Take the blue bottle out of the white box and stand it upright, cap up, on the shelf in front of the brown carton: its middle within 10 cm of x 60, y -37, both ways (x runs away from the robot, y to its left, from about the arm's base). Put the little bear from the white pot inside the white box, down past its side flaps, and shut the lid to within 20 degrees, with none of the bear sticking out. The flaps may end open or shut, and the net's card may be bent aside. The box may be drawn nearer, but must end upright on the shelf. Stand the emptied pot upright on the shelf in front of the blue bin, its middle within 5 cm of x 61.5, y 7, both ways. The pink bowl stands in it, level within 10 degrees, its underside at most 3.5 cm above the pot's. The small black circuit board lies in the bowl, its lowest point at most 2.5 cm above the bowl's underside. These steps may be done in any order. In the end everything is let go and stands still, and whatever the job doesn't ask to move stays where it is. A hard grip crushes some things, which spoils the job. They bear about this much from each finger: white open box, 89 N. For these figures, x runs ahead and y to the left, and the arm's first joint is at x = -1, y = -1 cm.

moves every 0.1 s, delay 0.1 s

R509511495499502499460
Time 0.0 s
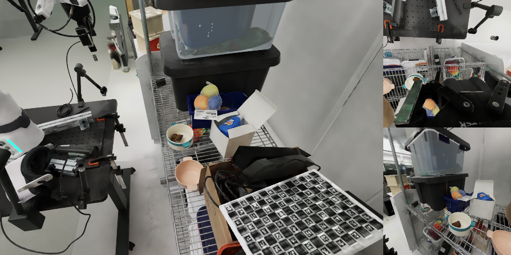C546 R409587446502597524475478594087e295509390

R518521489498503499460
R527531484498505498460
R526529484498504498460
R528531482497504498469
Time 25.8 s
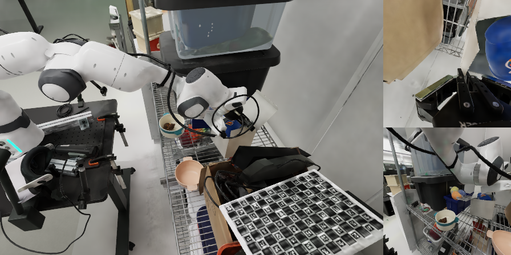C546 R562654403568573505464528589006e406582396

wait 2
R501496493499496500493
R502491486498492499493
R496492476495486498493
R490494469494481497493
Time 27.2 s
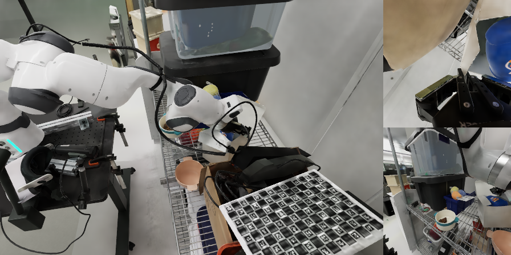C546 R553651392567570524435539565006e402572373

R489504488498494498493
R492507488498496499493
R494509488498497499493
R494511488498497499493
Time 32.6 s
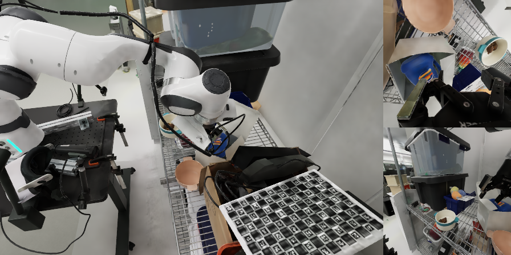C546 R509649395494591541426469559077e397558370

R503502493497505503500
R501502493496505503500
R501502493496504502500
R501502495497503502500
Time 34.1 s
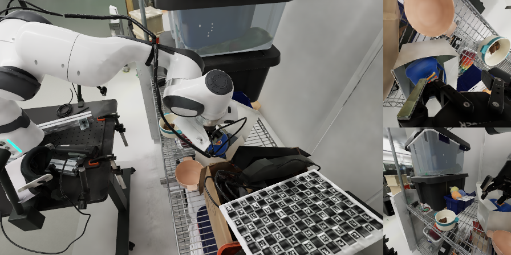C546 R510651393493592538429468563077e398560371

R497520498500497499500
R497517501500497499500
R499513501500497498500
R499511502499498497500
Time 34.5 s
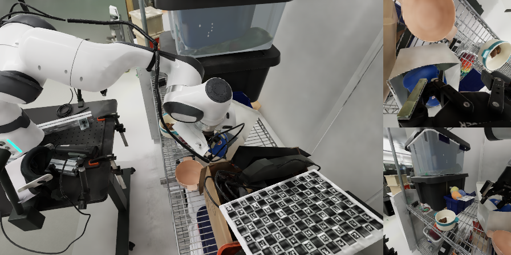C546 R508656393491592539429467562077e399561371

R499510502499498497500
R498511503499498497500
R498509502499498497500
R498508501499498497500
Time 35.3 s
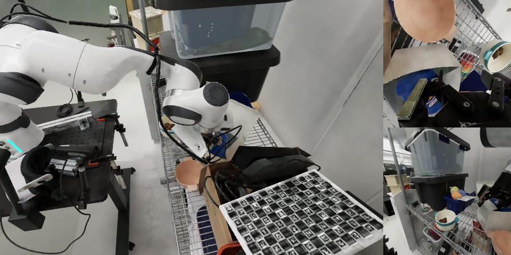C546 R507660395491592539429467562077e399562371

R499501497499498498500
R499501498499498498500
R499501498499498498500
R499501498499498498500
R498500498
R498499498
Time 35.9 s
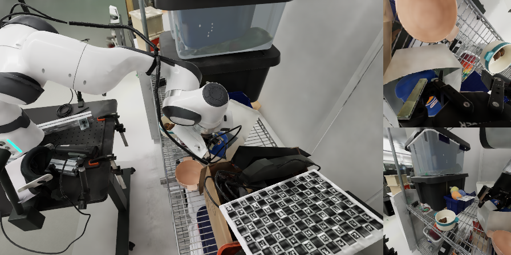C546 R507661394492592538428468561077e398562371

R498498499
R499498499
R499498500
hold
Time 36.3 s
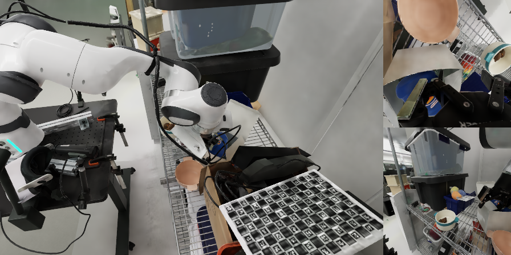C546 R507660394492592538427469561077e398561371

hold
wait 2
R498500503
R495499505
R494496506
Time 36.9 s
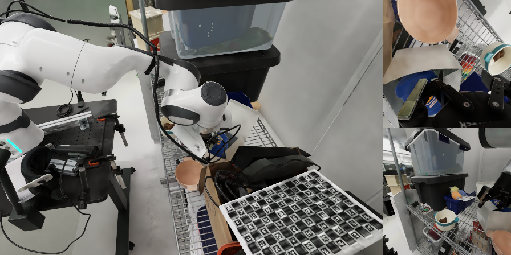C546 R506660394492592537427469561077e398560371

R494493507
R494491507
R494489507
R494489507
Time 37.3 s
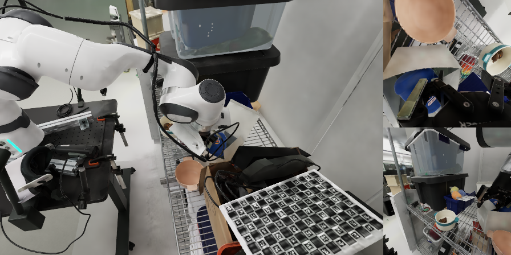C546 R505659395492593536426470560077e397557371

R494489508
R494489509502502500500
R494489510502502500500
R494489510503503501500
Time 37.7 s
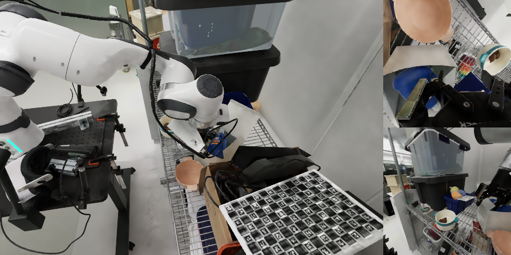C546 R504657396492593536425471560077e396554370

R494489511503503501500
R494489511503503501500
R494489512503503501500
R494490512503503501500
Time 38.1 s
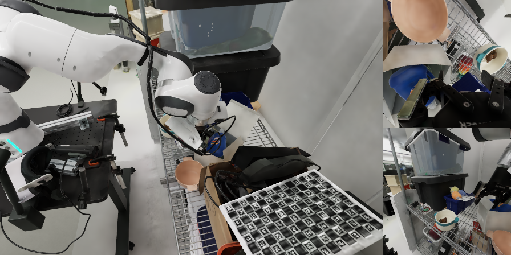C546 R502655397492593536425471559077e394552370

R495490513503504501500
R495490513503504500500
R494490513502504500500
R494490513502503500500
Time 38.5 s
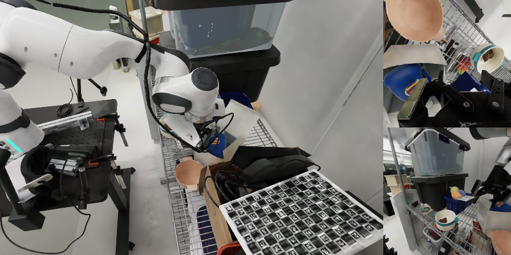C546 R500654399492593536425471560077e393549370

R493490513502503501500
R493490514503503501500
R493491515503504501500
R494492513503504501500
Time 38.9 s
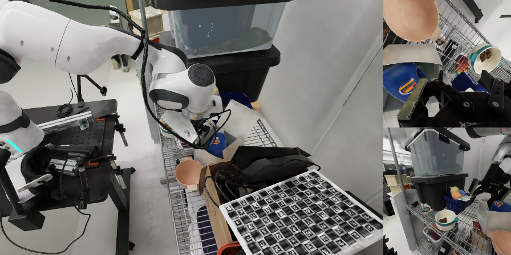C546 R498652400492593535425471559077e392546371

R495493513503504501500
R495494513503503500500
R496494513503503500500
R496494512503503500500
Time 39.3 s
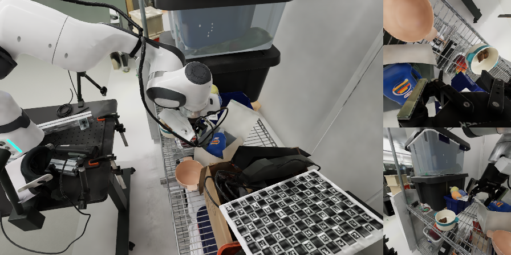C546 R496652402492593535425471559077e391544371

R497494512503503500500
R499494510503504500500
R501494509503504500500
R502494508503504501500
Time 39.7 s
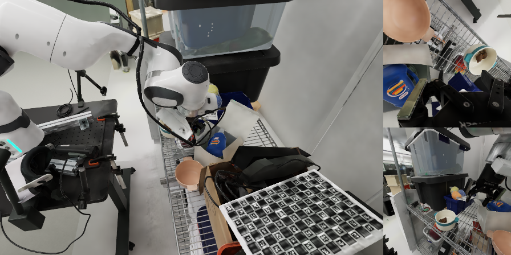C546 R494652403492593535425471560077e390543371

R503494508503503501500
R504494508503503500500
R503494506502503500500
R503495504
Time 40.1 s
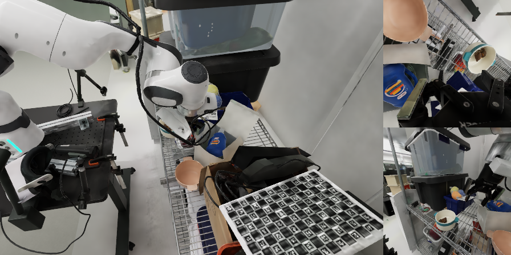C546 R494651405492592537426470560077e390543371

R502497501
hold
hold
hold
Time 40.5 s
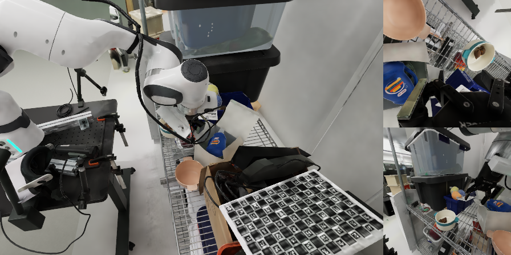C546 R495650405493592538427469561077e390542371

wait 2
R508489497
R515477494498499499500
R522476494491497496460
R525480495483496494460
R526489497476494493460
R528495498473494492469
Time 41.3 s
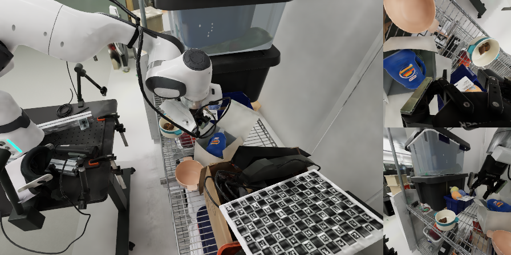C546 R501644404498596529425480562055e390541375

R532500498472494490479
R535502496472495489489
R539505494471495489500
R542507493471495489500
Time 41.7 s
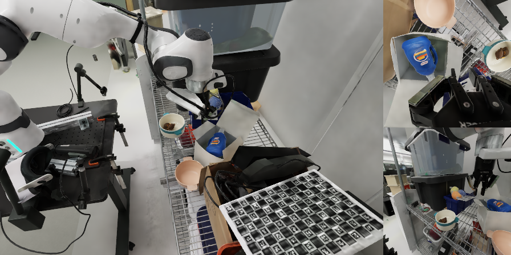C546 R510644405507600503420504560033e393541385

R534506494479496492500
R534509496482497492500
R534512495484497493500
R535513494484497493500
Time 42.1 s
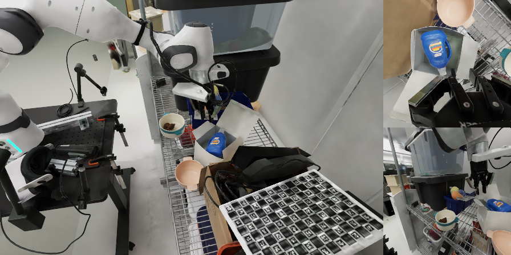C546 R517644405515598485419521555034e395543393

R532513497486497494500
R529512499488498494500
R526511499489498495500
R524509498490498496500
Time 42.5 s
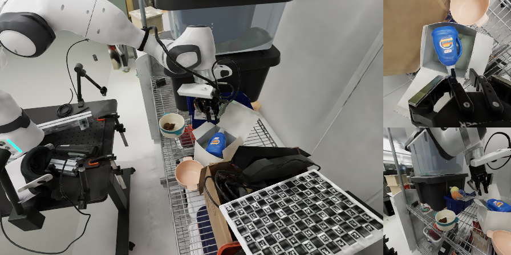C546 R523646405520595476419530551034e398547397

R522508497490498496500
R520508497491499496500
R519508498491499497500
R518508499492499497500
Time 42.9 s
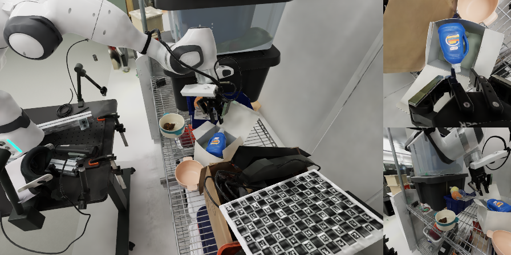C546 R526647404523593471420535548034e399550400

R516507499493499497500
R513506498494499498500
R510505497495499499500
R509505497495499499500
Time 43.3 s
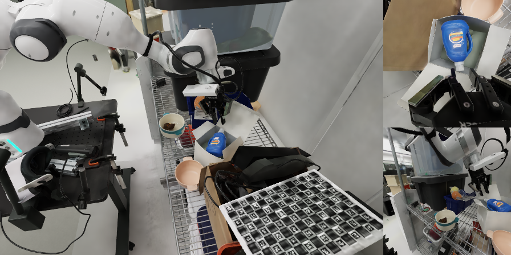C546 R528648405525592469420537547034e400553401

R508505497495499499500
R507505498495499499500
R506505499496500499500
R504504500
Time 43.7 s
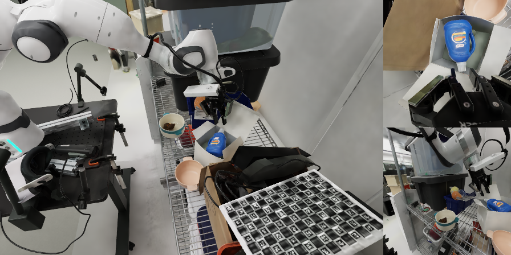C546 R529648404526591466420540545034e401554402

R502501499
R500499498
R499498498
R498498498
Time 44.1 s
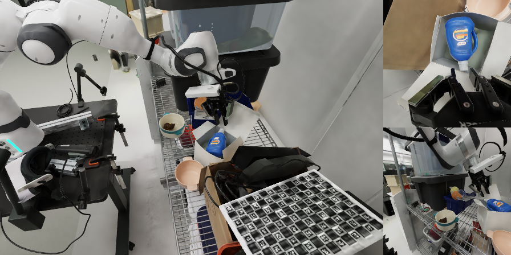C546 R530649404527590465420541545034e401556402

R498499499
R498500500
R498500501
R498500501
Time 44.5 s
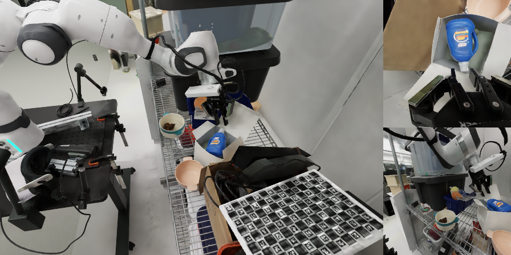C546 R530649404526590465420541545034e401556402

R498500501
R498500501
R498500501
R498500501
R498500501
R498500501
R498500501
R498500501
hold
R494505501498495502500
R491509501495490503500
R494515497495490503500
R499517495496492501500
R504516493498494500500
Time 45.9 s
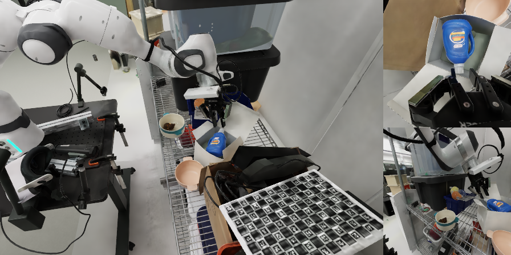C546 R527653404525589463417539540034e401556403

R509515492499495499500
R511514492500495499500
R513514493500496498500
R514513494500496498500
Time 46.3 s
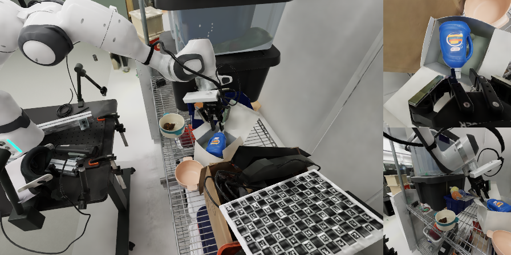C546 R527656402524589462416539538034e402557402

R514512495500496498500
R515513495501496498500
R515515496501496498500
R514514496501496498500
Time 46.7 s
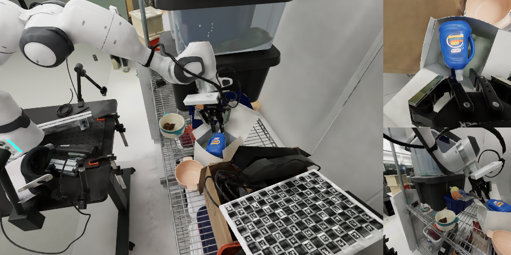C546 R527658402524589462416539538034e402558402

R513512496500496498500
R512511496500497498500
R511509496500497499500
R511509496500497499500
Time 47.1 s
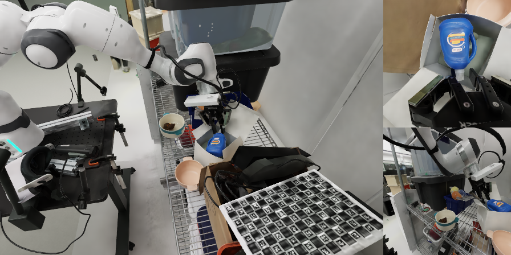C546 R528659401525589462416540538034e403559402

R510508496500497499466
R509507496500497499466
R507505497500498499469
R504502498500499499478
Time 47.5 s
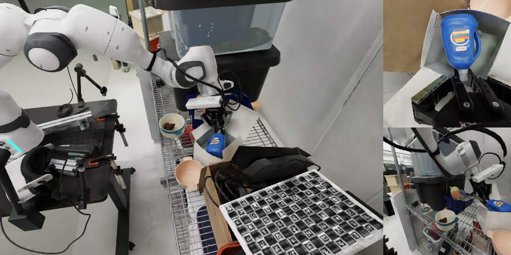C546 R530660401526589463416540536020e403561402

R503501499501499499480
R502500500501499499480
R501500500501499500480
hold
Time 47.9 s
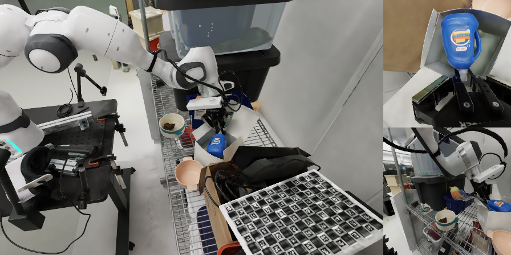C546 R531661400527589463416540535020e403562402

hold
hold
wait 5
R498488500
R497476498
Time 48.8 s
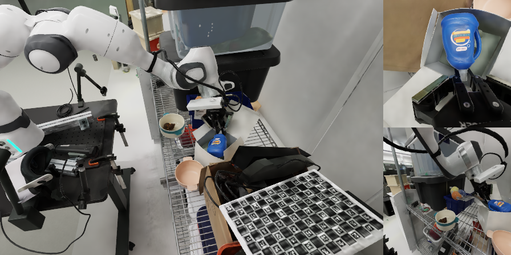C546 R531660400527589463415540535020e403562401

R495464496
R493453494
R487445491
R479441488
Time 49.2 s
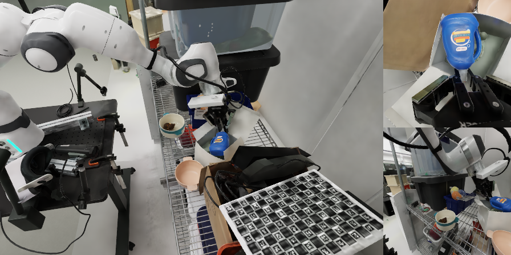C546 R533652398530589465416542535020e402558400

R473447486499502503490
R470453486499502504490
R470465490498502504490
R471474494499502504490
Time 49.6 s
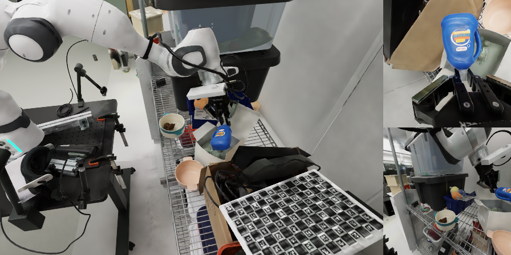C546 R532640394531588465417543535020e399550398

R474484498499502504490
R477489500499502504490
R480491500499501504490
R482491500499502503490
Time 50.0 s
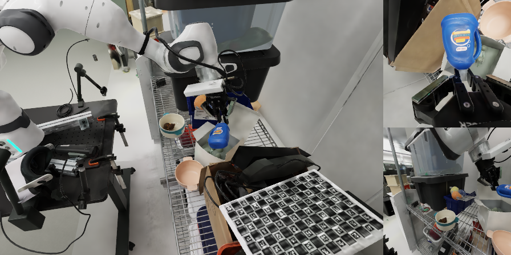C546 R530638393530589464416542535020e397547398

R483490500499502503490
R484489500499502503490
R485489500499502503490
R489492501
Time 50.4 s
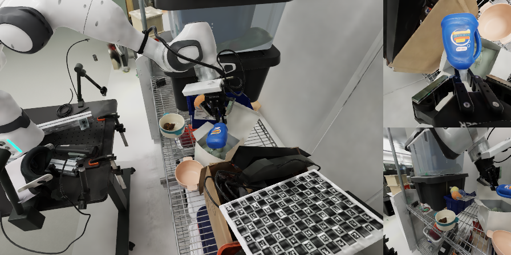C546 R527637393528589464416541535020e396545398

R493496501
R497500501
R500503501
R502503500
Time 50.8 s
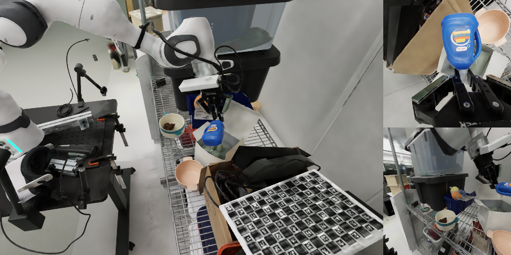C546 R525635393526589463415540536020e395542398

R504502500
R504501500
R504501500
R505501500
R505501500
R504501500
R505501500
